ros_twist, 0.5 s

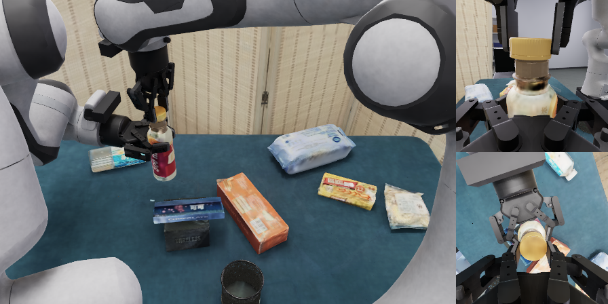R 477 176 321, 2 -3 -100, 90 -44 3, 37. L 472 153 239, -17 -98 -6, -99 17 1, 42. Camera -186 32 774, 76 -1 -65, 0 -100 3

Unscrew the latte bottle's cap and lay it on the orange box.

right_twist: {linear: {x: 0.000, y: 0.001, z: 0.003}, angular: {x: 0.00, y: 0.00, z: -0.01}}
right_gripper: {position: 0.000}
left_twist: {linear: {x: 0.000, y: -0.001, z: 0.000}, angular: {x: 0.00, y: 0.00, z: 0.00}}
left_gripper: {position: 0.002}
